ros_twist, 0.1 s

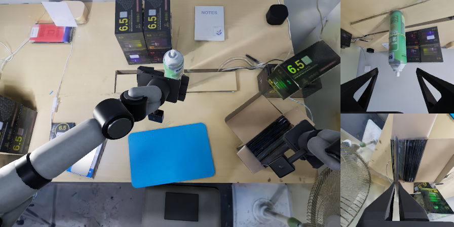R 363 -290 177, 10 -14 -98, 77 63 -1, 7. L 540 77 230, 77 -17 -61, 21 98 0, 89. Camera 267 35 750, 29 5 -96, 6 -100 -4

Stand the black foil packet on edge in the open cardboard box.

right_twist: {linear: {x: 0.006, y: 0.003, z: -0.007}, angular: {x: 0.05, y: 0.05, z: 0.02}}
right_gripper: {position: 0.000}
left_twist: {linear: {x: 0.000, y: 0.000, z: 0.000}, angular: {x: 0.00, y: 0.00, z: 0.00}}
left_gripper: {position: 0.090}
